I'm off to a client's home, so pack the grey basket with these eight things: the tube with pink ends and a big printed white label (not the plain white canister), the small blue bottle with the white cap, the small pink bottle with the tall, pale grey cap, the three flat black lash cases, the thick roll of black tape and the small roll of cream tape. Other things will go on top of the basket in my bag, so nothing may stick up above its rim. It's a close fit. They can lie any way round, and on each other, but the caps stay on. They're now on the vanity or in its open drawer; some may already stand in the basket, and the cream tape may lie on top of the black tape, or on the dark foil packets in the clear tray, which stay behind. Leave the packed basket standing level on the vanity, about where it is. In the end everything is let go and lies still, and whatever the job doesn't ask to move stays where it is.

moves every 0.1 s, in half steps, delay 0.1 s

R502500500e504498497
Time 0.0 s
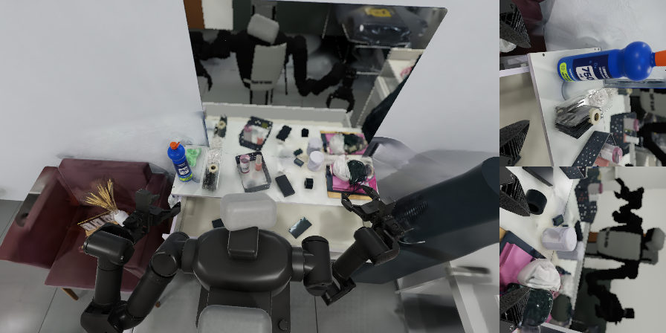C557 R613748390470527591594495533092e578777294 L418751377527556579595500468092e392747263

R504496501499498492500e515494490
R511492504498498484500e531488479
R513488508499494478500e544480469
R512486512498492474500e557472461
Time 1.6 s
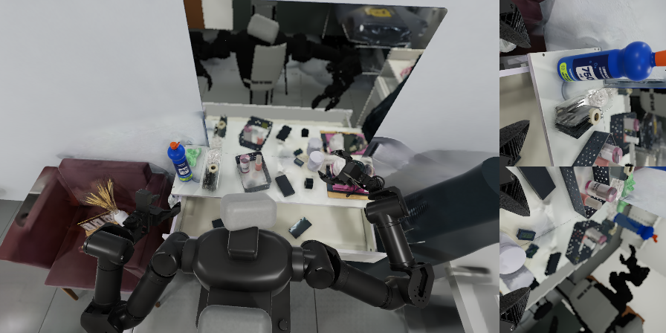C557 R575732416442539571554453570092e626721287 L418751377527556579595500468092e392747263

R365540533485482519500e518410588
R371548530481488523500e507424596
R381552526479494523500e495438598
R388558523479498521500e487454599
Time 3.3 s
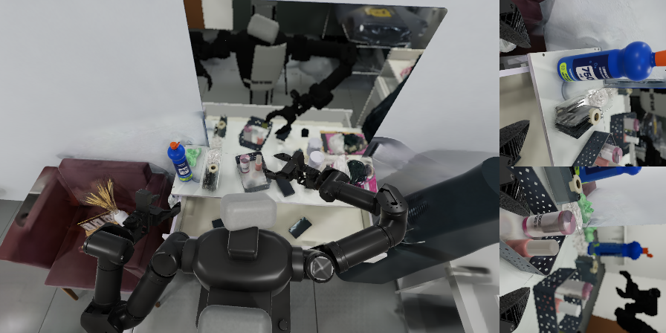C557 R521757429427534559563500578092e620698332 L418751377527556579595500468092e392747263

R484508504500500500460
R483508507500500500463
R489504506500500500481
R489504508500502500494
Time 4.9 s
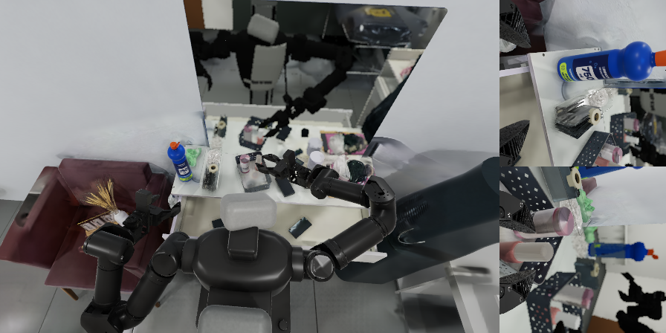C557 R513761434427534559563500577050e615699341 L418751377527556579595500468092e392747263

R495502507
R495502507
R495502505
R495500507
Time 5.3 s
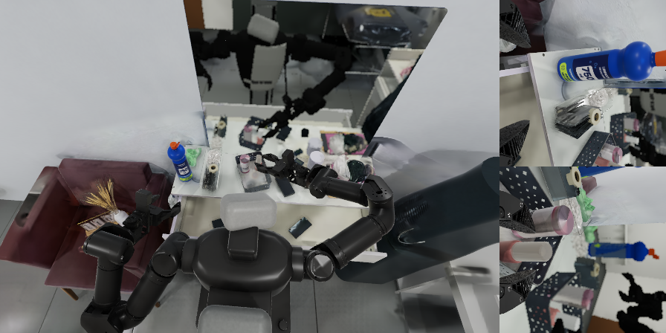C557 R512762435427534559563500577050e614699342 L418751377527556579595500468092e392747263

R495500507
R493500507
R493500505
R497500505
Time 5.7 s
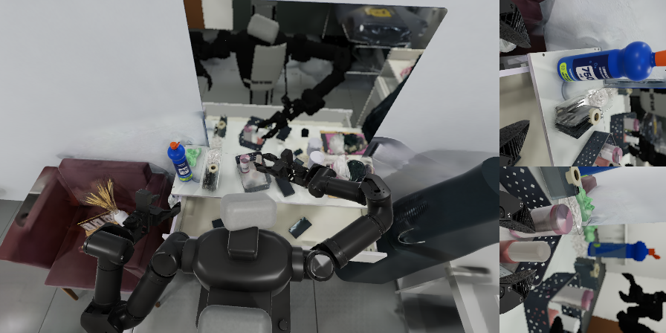C557 R511762436427534559563500577050e613699343 L418751377527556579595500468092e392747263

hold
hold
hold
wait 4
R500500500500500500464
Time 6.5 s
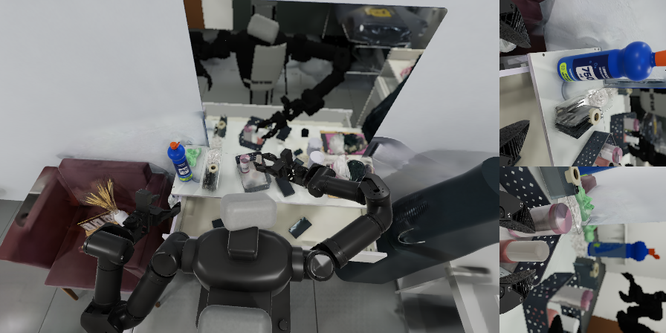C557 R511762436427534560563500577046e613700344 L418751377527556579595500468092e392747263

R500500500500500500464
R500500500500500500474
R500500500500500500489
R500500500500500500489
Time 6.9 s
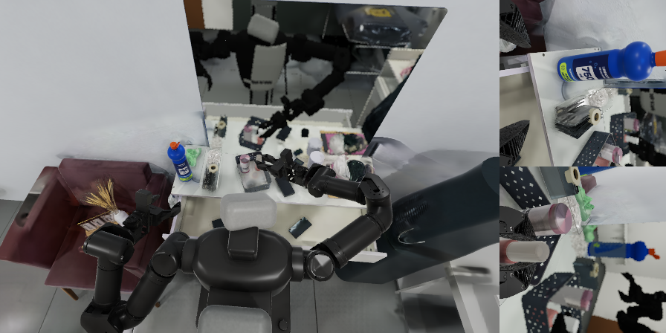C557 R511762436427534560563500577026e613698343 L418751377527556579595500468092e392747263

R500500500500500500489
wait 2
R500458500
R500416500
R500386502
R502388502
R522396501
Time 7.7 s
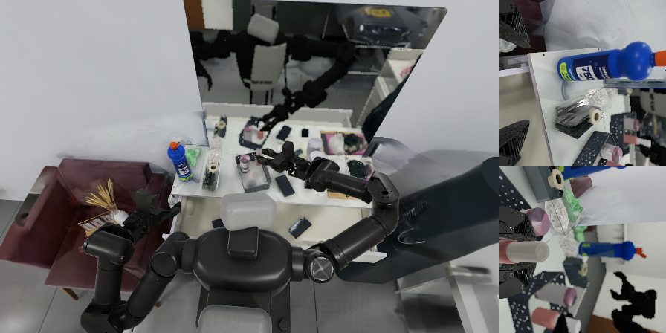C557 R511745436428535559564501577026e615692338 L418751377527556579595500468092e392747263

R540400500
R559408501
R565414500
R541446502
